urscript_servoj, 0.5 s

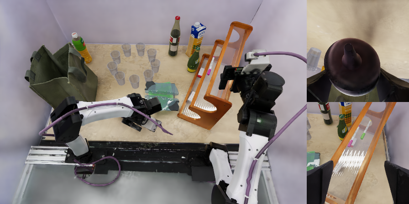R joints -15 43 68 -38 -13 -8, 254 -336 369, 97 -3 -24, 0 -100 9, 90. L joints -62 98 70 -63 -20 50, 201 96 95, 29 17 -94, -89 41 -20, 70. Camera -144 -34 890, 46 1 -89, 2 -100 0
servoj([-0.2551, 0.7497, 1.1882, -0.6673, -0.2217, -0.1432]) # right
rq_move(0) # right
servoj([-1.0882, 1.7188, 1.2293, -1.0931, -0.3472, 0.8672]) # left
rq_move(59) # left

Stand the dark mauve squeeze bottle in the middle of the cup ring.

servoj([-1.0890, 1.7295, 1.2396, -1.1380, -0.3630, 0.8655]) # left
rq_move(177) # left
